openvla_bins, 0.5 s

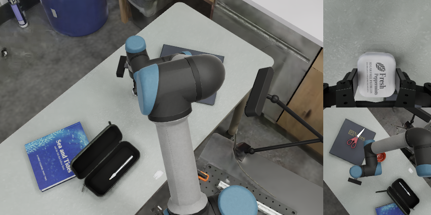R -95 -84 1511, 0 51 86, 14 -85 51, 46. Camera 1304, 0 -51 -86

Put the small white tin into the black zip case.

126 122 106 127 129 130 18
